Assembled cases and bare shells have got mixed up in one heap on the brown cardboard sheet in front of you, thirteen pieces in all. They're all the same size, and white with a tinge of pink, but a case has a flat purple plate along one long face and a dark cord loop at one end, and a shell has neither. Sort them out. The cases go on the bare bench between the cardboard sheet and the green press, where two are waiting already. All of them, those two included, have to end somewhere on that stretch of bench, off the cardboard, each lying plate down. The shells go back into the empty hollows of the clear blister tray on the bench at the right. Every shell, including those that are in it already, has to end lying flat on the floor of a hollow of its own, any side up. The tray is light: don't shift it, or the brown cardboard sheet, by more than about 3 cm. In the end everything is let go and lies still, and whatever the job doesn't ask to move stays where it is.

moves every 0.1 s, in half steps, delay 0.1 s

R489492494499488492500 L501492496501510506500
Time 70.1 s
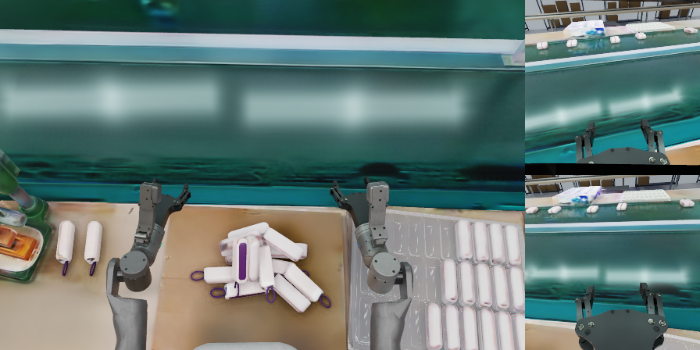C563 R558765382486526596599503513072e569761238 L447771381516528595599499484073e433764239

R478482488501478484500 L503486492502520514500
R465470478501460468500 L500476486501536529500
R452468470501446456500 L503470480500548536500
R457468467502438450500 L497466479497558544500
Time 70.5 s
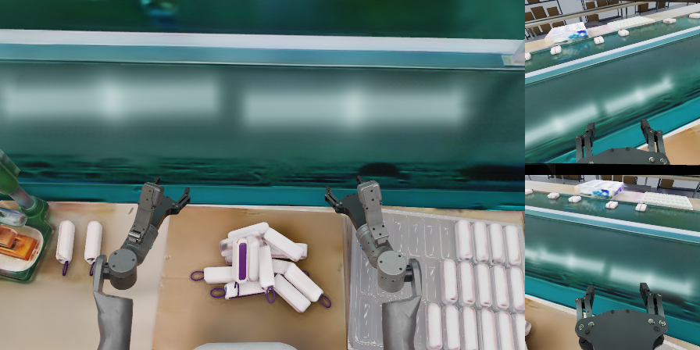C563 R551762378470530591593488535072e579758239 L448768378531531590593511464073e421760241

R455474464502434448500 L502470478495568546500
R461478467503436446500 L495472479493572545500
R463486466502436448500 L494478477489574545500
R467490466502434448500 L491478478487576541500
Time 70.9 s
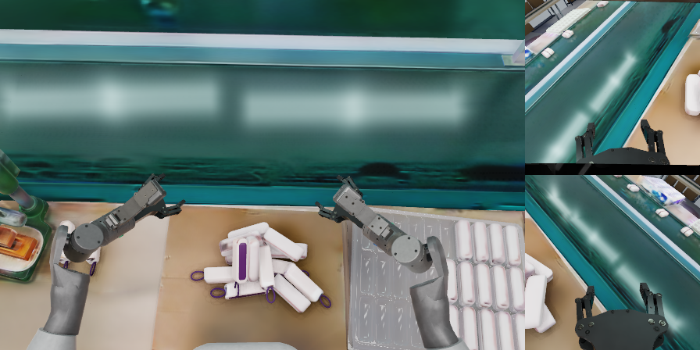C563 R541758370444545570557459572072e600745248 L451763372559549563556532423073e398746252

R469492467502434448500 L491480480486578536500
R469492469504436448500 L493482481489578531500
R469494469504436448500 L495480481492576523500e477346606
R469498467502434450500 L489486478501574520500
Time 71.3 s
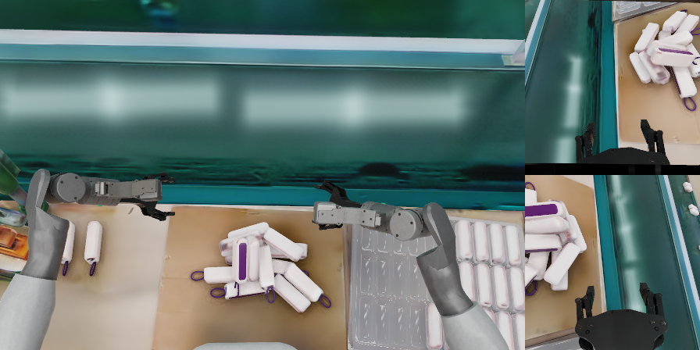C563 R533758361439568541499448585072e607732264 L452760365571567520497531405073e392727273

R467496468504434450500e486434589 L478494470509578520500e499302585
R465502466504434450500e484420587 L470496463523582518500e506334562
R469504465502434450500 L460494461538584516500e508372540
R468508462502434450500 L461498453554578515500e484412497
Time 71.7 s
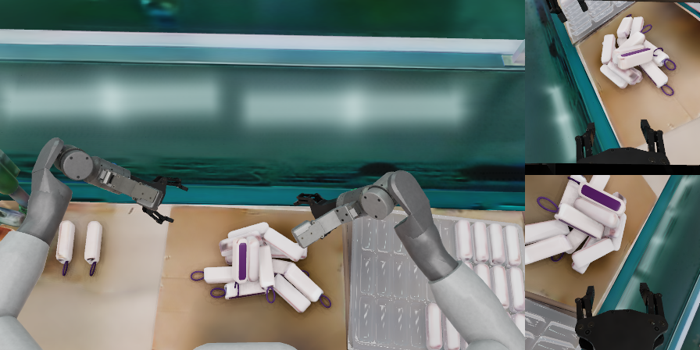C563 R526760352454588514442458570072e604718280 L454760359569572493454537419073e390705283

R472510461505434446500 L474502447559564509500e462456459
R474514457504436448500 L496514422545526499500
R474516457504438450500 L508520410536494490500
R479516466504454462500 L507520420526490488500
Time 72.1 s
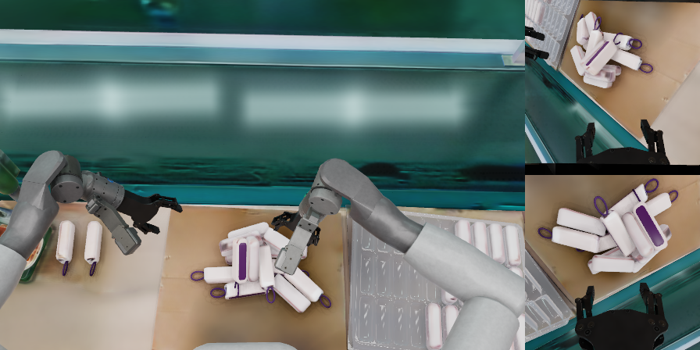C563 R519764342484599500407485533072e595696295 L450761348564577502431558456073e382695274

R482512473504468474500 L510516439516494490500
R492508485500484486500e472468512 L505508470507498495500
R497502495501494494500e487480506 L500504486
R501498504
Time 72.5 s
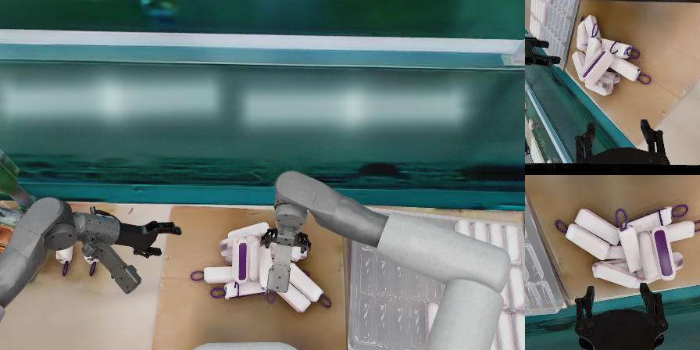C563 R516766337500600499401500514072e586686301 L451764338567573512436566460073e375696259

hold
hold
hold
R507506493502486502480
R512514486504474503480
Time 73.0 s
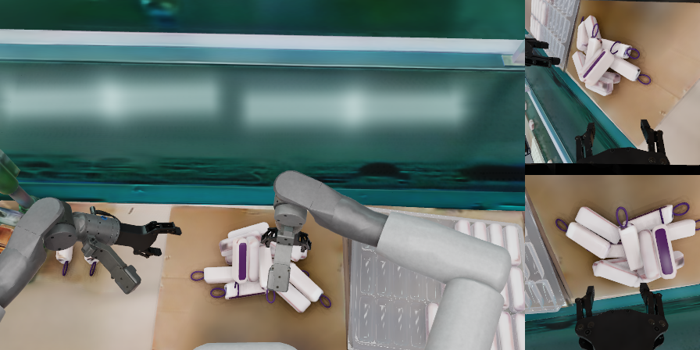C563 R516766337500600501401500512069e586685301 L451764338568573512436566460073e375696259

R522524475508454503487
R525532468510434504500e538478478
R528536464510426504500e543484474
R531534471514422502500
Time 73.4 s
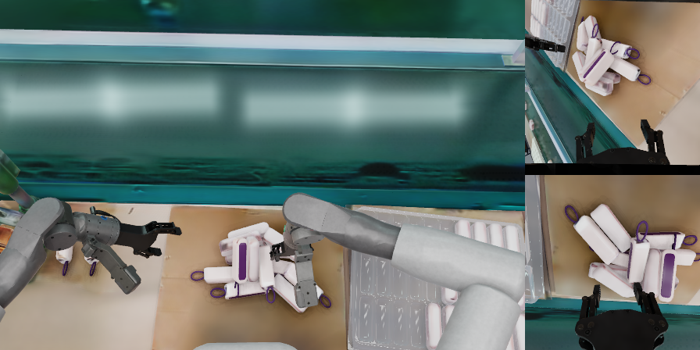C563 R520771333495600507404497473053e593685297 L451764338568573512436566460073e375696259

R525540468511424506500
R520544465507428505500
R514542474504452503500
R507540479500474502500
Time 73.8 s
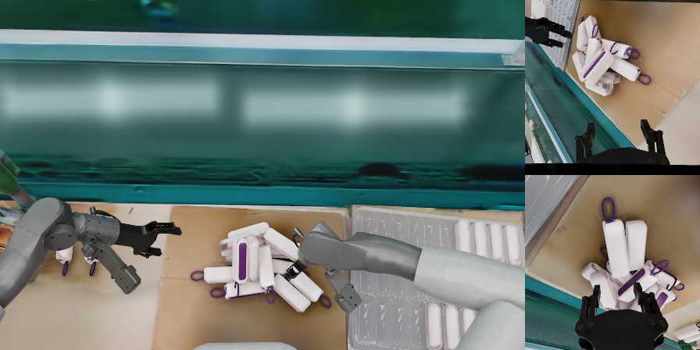C563 R525779328488599512431500428053e602690291 L451764338568573512436566460073e375696259

R502522488500488502500e505498497
R501508492e500486500
R501498504
hold
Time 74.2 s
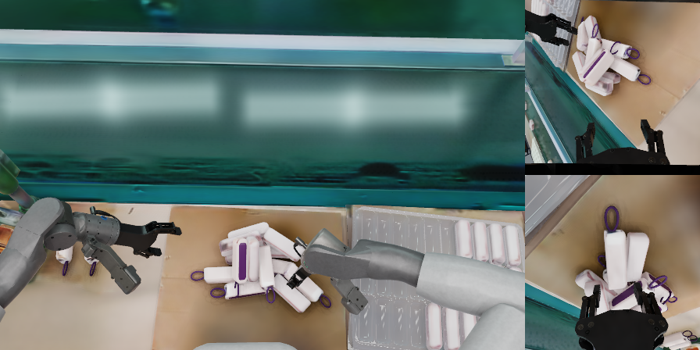C563 R526783326486598511437500422053e603692290 L451764338568573512436566460073e375696259

hold
hold
hold
R493516503502500502500
R485530504504500503500
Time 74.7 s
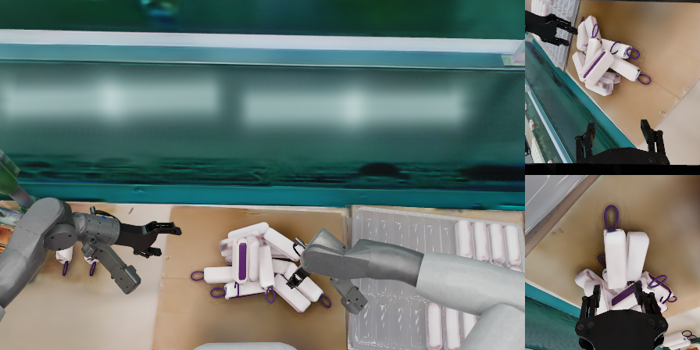C563 R525783327486598512437500422053e603692291 L451764338568573512436566460073e375696259

R486538498
R492536501e484498512
R496532501e486492512
R497528504
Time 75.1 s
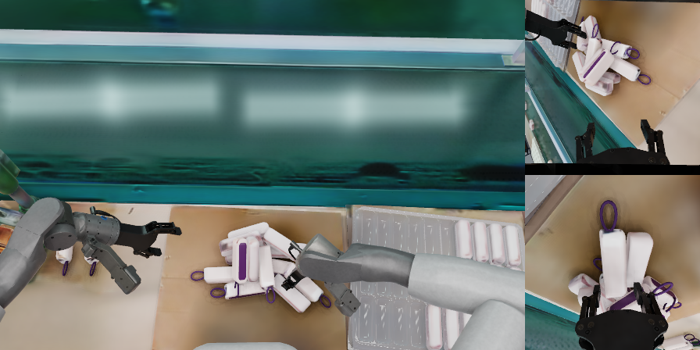C563 R523790327485598512437500422053e600694292 L451764338568573512436566460073e375696259

R498516502500500500460 L506496499502502500500
R498508498500500502460 L512494500506502501500
R500502500500500502460 L520486499510506502482
R500502500500500500465e495484505 L525482496514510502482
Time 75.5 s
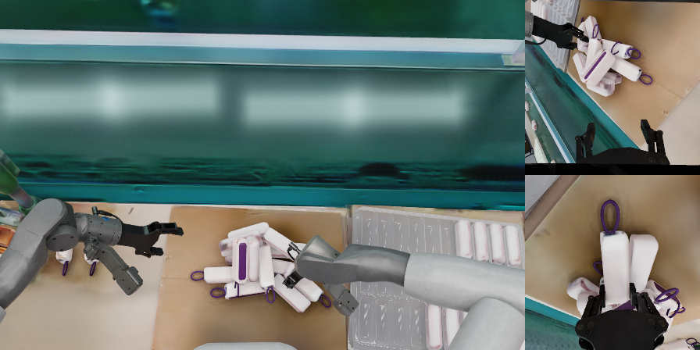C563 R523793328485598513438500422035e599693293 L453763338567573513435566463070e375696258

R500480500500500500465e497470504 L535476496520514503488
R500456500500500500465 L539472496526518504500
R491420507496510510490 L545468495530522505500
R482396511491518517490 L548468493532522503500
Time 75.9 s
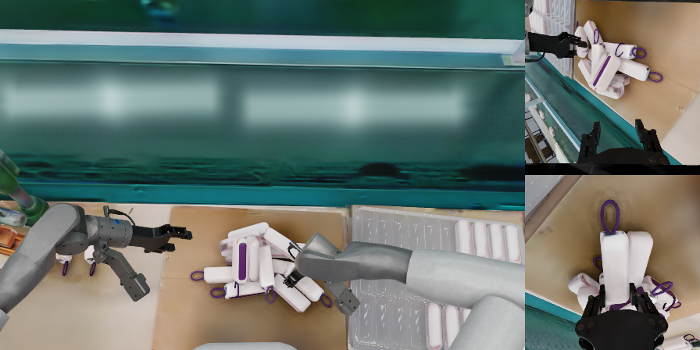C563 R522787327484598511437498423035e599689293 L459759337567573516430569481056e375696258

R452394533483536532490 L550466494534524503500
R424404547476552547490 L550470494534524503500
R414424559473560554490 L550472494530522503500
R412438557471558556490 L550476492526520502500
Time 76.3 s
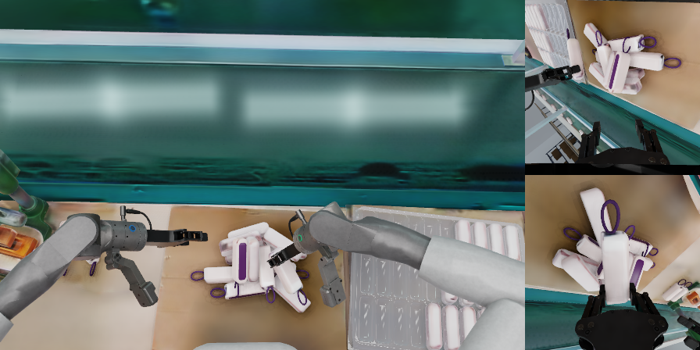C563 R510767332460592504422468446035e601685291 L468753336567570523427567510056e375696258

R410452554471554554490 L543480495520516501500
R406458554471550552490 L539486496514512500500
R425470541480534537490 L529494499508506499500
R445482530488520522490 L522498500
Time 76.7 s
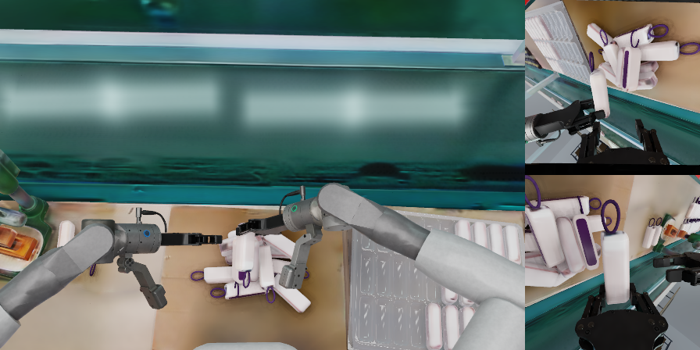C563 R491757343431572508428432486035e600690293 L476750335569568525428564526056e375696260

R470490513494508511490 L512500500
R489496504 L506500499
hold
hold
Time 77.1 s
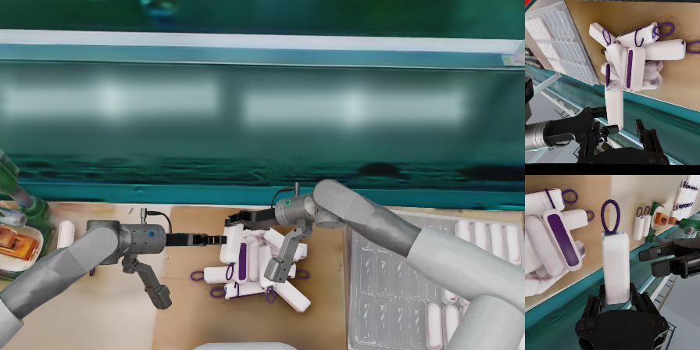C563 R486755346427567510432427492035e598692294 L478750335569567525428564527056e376697262

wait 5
L512510500
L522520502500502500500
L532532503
L533536509
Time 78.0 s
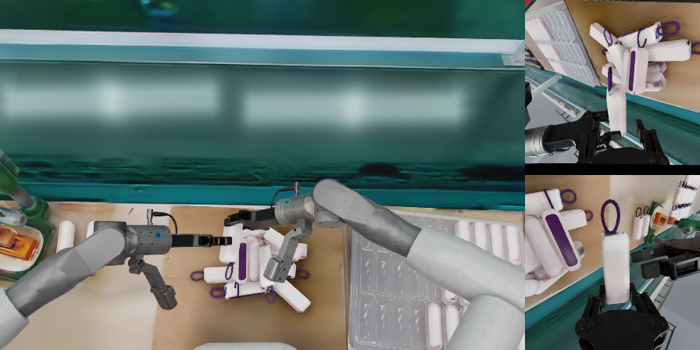C563 R486755346426567510432427492035e598692294 L482752336570567525428564528056e377697264

L527530508
L519524505
L509514506498500502460
L502508502498500502460
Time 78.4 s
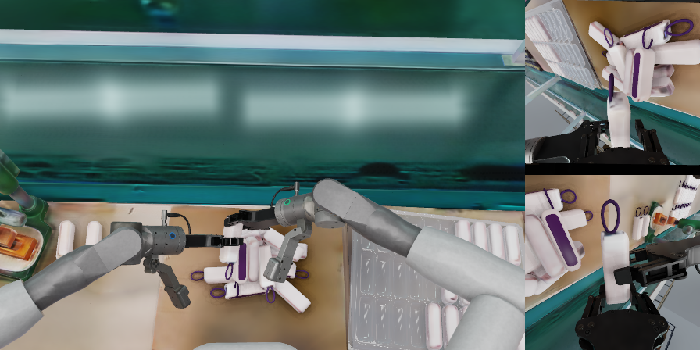C563 R486755346426567510432427492035e598692294 L487757337570567524428564528050e379700269

L497502504500500500460
L500498502500500500473
L500498502500500500473
L500498502500500500473
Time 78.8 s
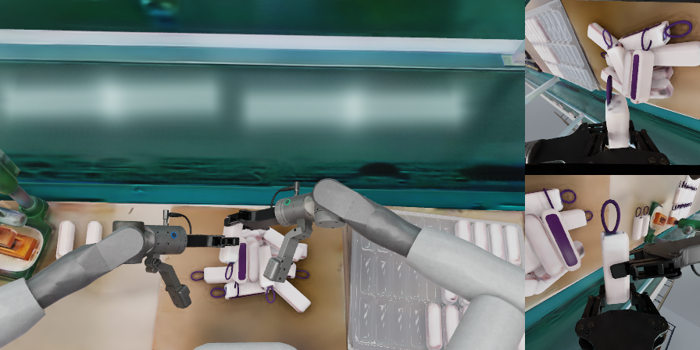C563 R486755346426567510432427492035e598692294 L487758337569568524428564527029e380700270

R500500498500500498515
R500500498500500498515
R508494499500500500513
R514488498
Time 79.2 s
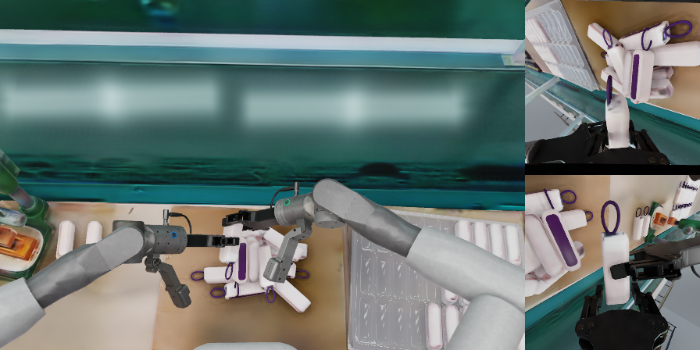C563 R486755346427567509432427492047e598692294 L487758337569568524428564527028e380700269

R529478499 L474506496500498502490
R535468496502500498500 L449512490499496506490
R549476500508490489500 L408524481496492514490
R555488499511482482500 L383532471493490519490
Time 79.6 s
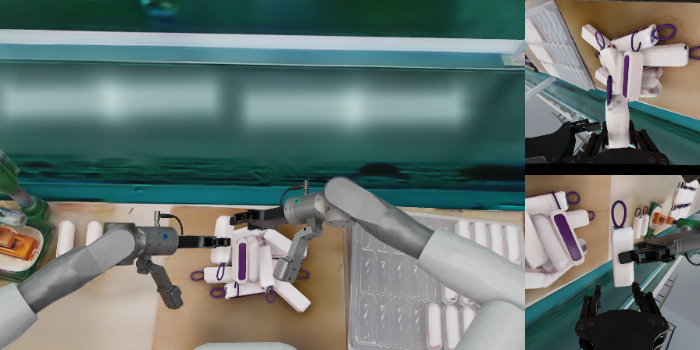C563 R491751345427568509431428491048e601689292 L480759336567570525426562526028e377699265

R562504506515476472500 L363536472492488523490
R564516504517470468500 L361534470492486525490
R558524505520468467500 L359534469491484529490
R552530504518468466500 L361534470491486531490
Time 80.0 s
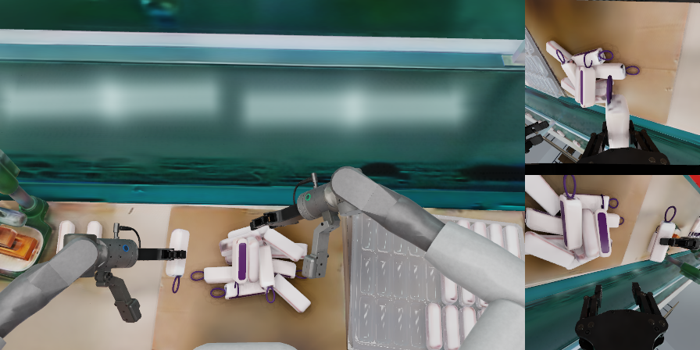C563 R504753344441581504423445469048e601685291 L452766331552582525414549515028e373695250

R544536503517466468500 L363536470491484531490
R540540504519466469500 L361536472489482531490
R532546501517466470500 L359538469489484529490
R526548500517464470500 L359538471491484529490
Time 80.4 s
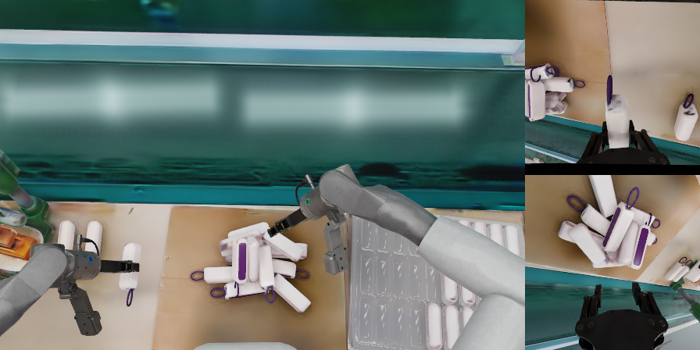C563 R514761345461592504423470443048e598684294 L425773325530593524405530504028e371693239

R520554499517464470500e471490520 L359540467491484529490
R516558499517464472500e466480521 L360542465490486527490
R512556500514470476500 L364544464490486523490
R506552501511478482500 L368544467493488521490e502480486
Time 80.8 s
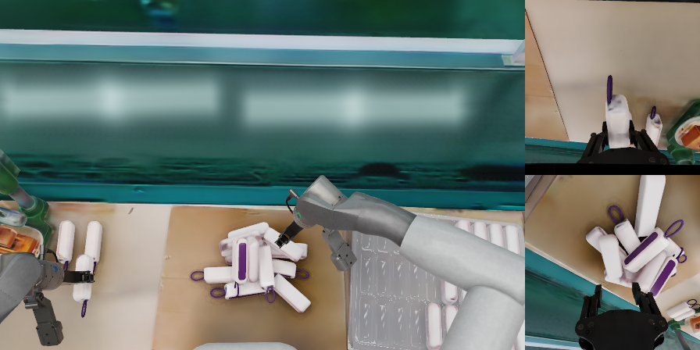C563 R518772346479597508437493423048e593684297 L396780319508597521401510493028e371691232

R500540498506486489500 L401540472494492515490e501482496
R501530496501492494500e476476510 L429538476494494509490
R500514502e483472507 L466522486
R507500507 L487510490
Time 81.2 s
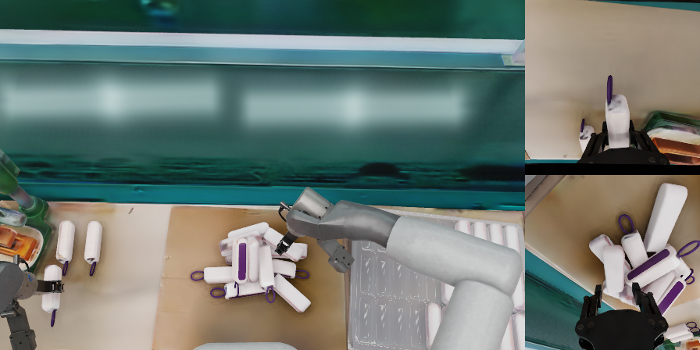C563 R518780345485598509444499417048e588683300 L378787316498598518401501488028e371689231

R503498505 L499504494
L499502496
L499502496
L499502496
L499502496
hold
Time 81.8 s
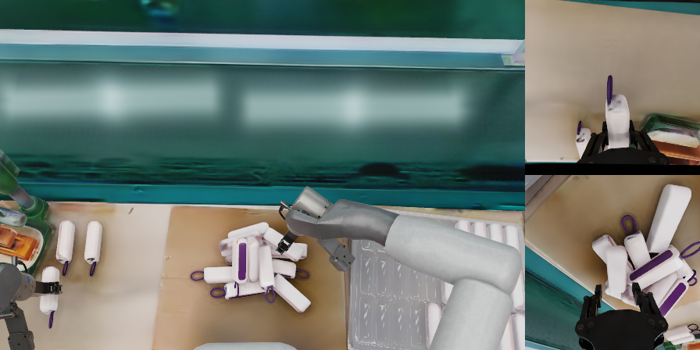C563 R519780346486598510444500417048e587681300 L378788315498598518401500488028e371689231

hold
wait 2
R498520500 L500518498
R494540497 L501536496
R493548495 L503548496
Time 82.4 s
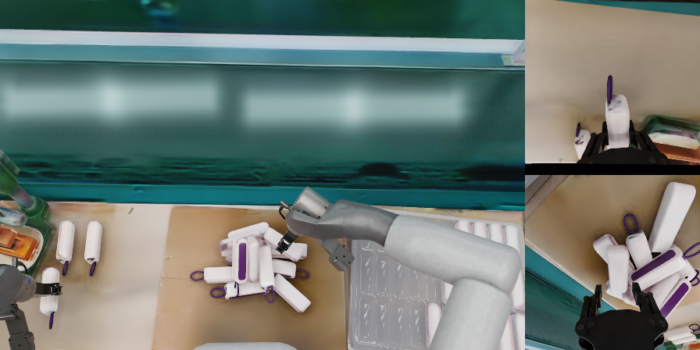C563 R518782346485598511444501417048e587682300 L378790315498598518401500488028e371689231

R492544497e476506510 L502550498
R494538501e476500510 L502538498
R498534502 L500528498
R498520502500500500460 L500514500500500500518
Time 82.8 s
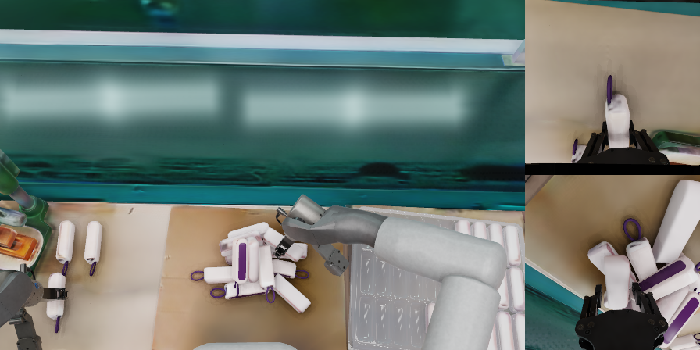C563 R517790347485598511444501417048e583684302 L378798314498598518401500488028e371690234

R497510495498500500460 L500506500498500500518
R498502498498500500463 L500480502500500500516
R498502498498500500465 L499458504500500500505
R498478498500500500465 L520432515501496494510
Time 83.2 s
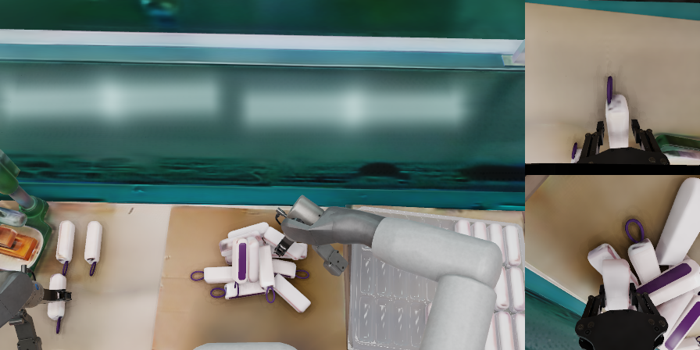C563 R517792347486598510444500417035e583684302 L378798313498599516401500488045e371691234

R499456496500500500465e501460496 L539420524500494486510
R534444491500520500490e533454481 L573422540498494475506
R571450485500536498490 L595432552497490469500
R608464473500558500490 L610444560498490463500
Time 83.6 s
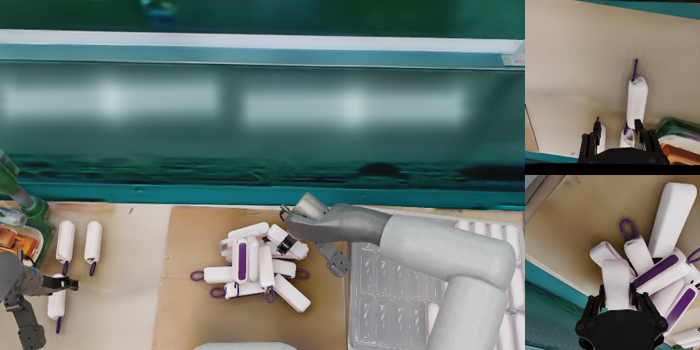C563 R521784345487599511436500423035e587679299 L389784317511599513403513482054e371690234

R623470467500576500490 L610452558496488461500
R636482461500584500490 L612460557494486459500
R636488463500586500490 L614462559494486459500
R630506462500578500490 L612466557494488461500
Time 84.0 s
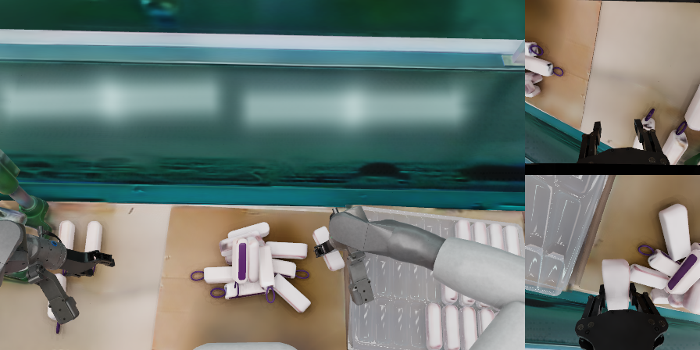C563 R547779339495599516405500469035e605676286 L413775327539592511413540471054e372694244

R623518465500568500490 L614468557496488461500
R584532471500544502490e547536445 L611472552497490465500
R547540483500526500490e525538470 L608476548497492469500e516540549
R514528488498510502490 L581484535495494479500e516538539
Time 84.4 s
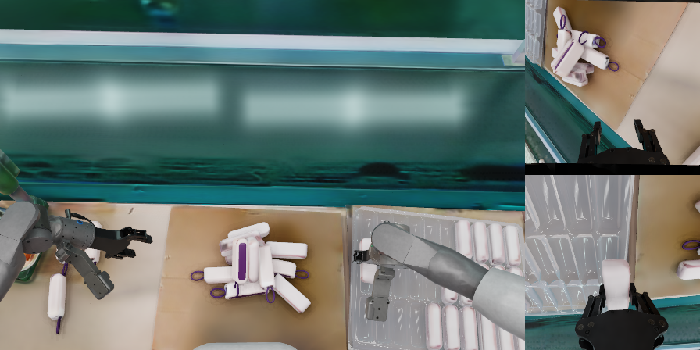C563 R567783333502598518401500510035e617679274 L437768338561578512430560463054e374699254

R505510497 L559492526496496485500
L528496517499498494500
L511496508
L499498504
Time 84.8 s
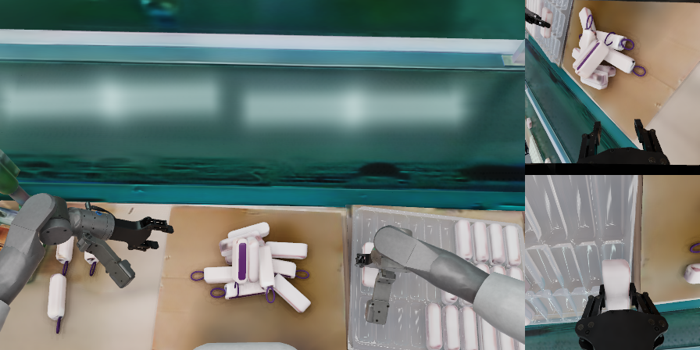C563 R569786332502599517401500513035e618682273 L447767342567573512436565460054e376704259

L501496504
L501496504
L501496504
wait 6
R501504484502500498490
R499510469504500499490
R498520473
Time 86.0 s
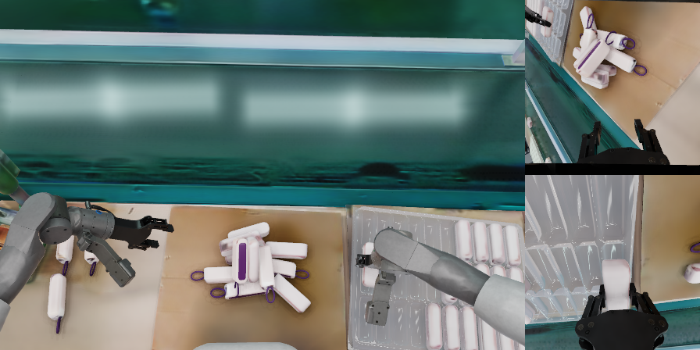C563 R569786331503598519401500513035e618682272 L447766342567573512436565460054e376704260

R498524488
R499526496
R500526498
R500516498500500500514e502514500
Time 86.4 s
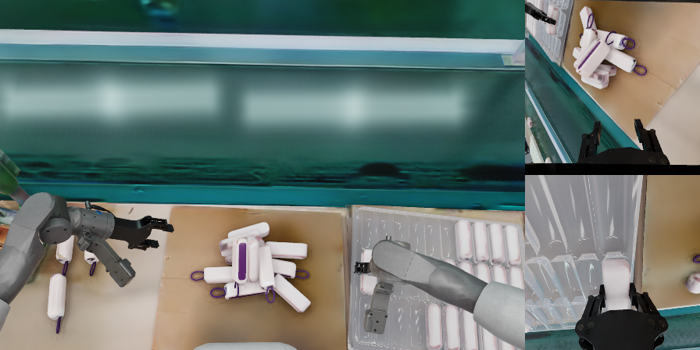C563 R569791329502598519401500513035e619684271 L447766342567573512436565460054e376704260

R500506498500500500509e503512496
R498484498500498500507
R496464497
R461460492496482499509
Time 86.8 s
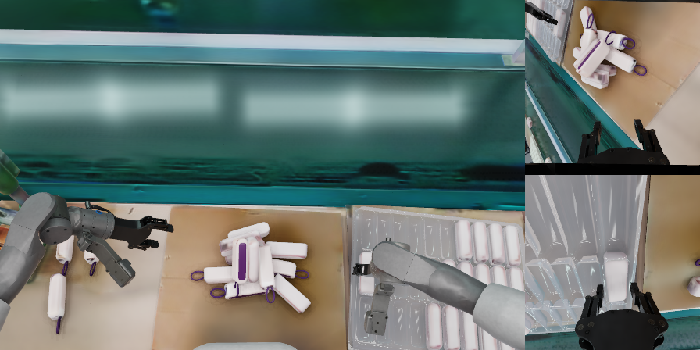C563 R569790329503598519401500512044e618685271 L447766342567573512436565460054e376704260

R430466485492466499509
R398478478490444496506
R383486473489430494500
R373496470487424494500
